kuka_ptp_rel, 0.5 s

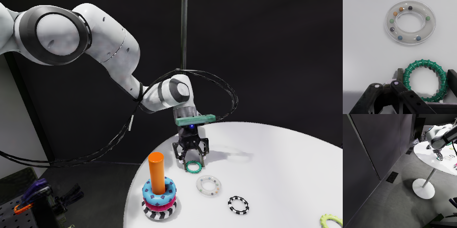R joints 6 59 -9 -77 -28 112 -44, 630 -146 11, -33 -56 -77, -87 50 1, 64. Camera 205 -488 536, 59 64 -49, 73 -68 -1

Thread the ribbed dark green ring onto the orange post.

PTP_REL {A1 0.51, A2 -12.23, A3 -0.21, A4 -9.72, A5 -1.16, A6 -2.07, A7 -1.30}
GRIP(24.1)
